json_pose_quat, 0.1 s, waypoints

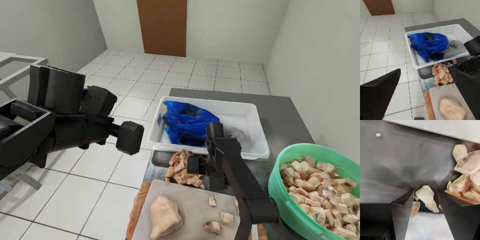R 483 -9 14, 26 8 -96, -36 93 -2, 40. L 354 223 293, 78 -2 -63, -1 -100 1, 86. Camera 143 -25 605, 65 28 -71, 40 -92 0
{"right": {"position": [0.483, -0.009, 0.014], "rotation": [0.135, -0.185, 0.973, 0.015], "gripper": 0.040}, "left": {"position": [0.354, 0.223, 0.293], "rotation": [0.009, 0.903, -0.004, 0.429], "gripper": 0.086}}

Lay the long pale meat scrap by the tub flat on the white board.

{"right": {"position": [0.484, -0.009, 0.014], "rotation": [0.139, -0.183, 0.973, 0.016], "gripper": 0.036}}
